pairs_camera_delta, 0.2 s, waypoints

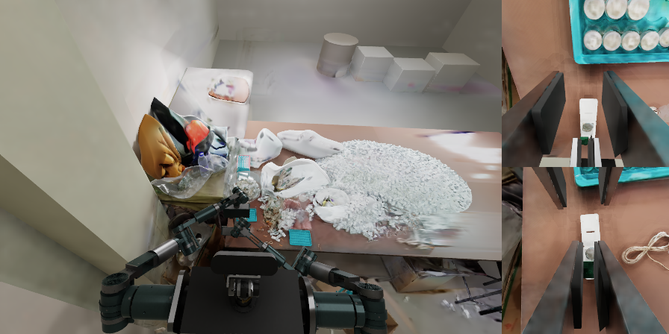R -84 378 1315, -2 23 97, 100 9 0, 7. L -86 339 1359, -3 75 66, 100 2 3, 26. Camera 1278, 3 -66 -75

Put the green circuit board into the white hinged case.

R: position x=-2 y=+1 z=-1 rotation rx=-0.2 ry=-0.1 rz=+0.8 grip=-4 | L: position x=+2 y=-1 z=-1 rotation rx=-0.1 ry=+0.4 rz=+0.1 grip=-1
